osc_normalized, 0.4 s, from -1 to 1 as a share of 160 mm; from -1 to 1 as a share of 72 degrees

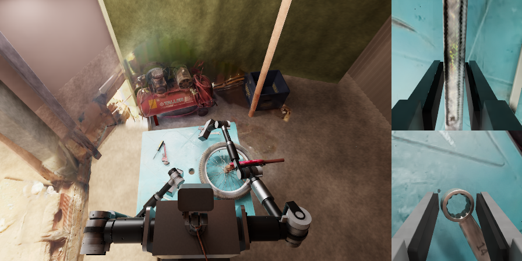R 742 -50 57, 33 34 -88, 88 -46 15, 24. L 311 123 56, -1 0 -100, -90 43 1, 14. Camera -130 6 1438, 55 -1 -84, -1 -100 0

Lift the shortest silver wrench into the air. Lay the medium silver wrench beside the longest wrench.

[0.000, 0.000, 0.000, 0.000, 0.000, 0.000, 1.00, -0.038, 0.009, -0.057, 0.001, 0.002, -0.001, 1.00]
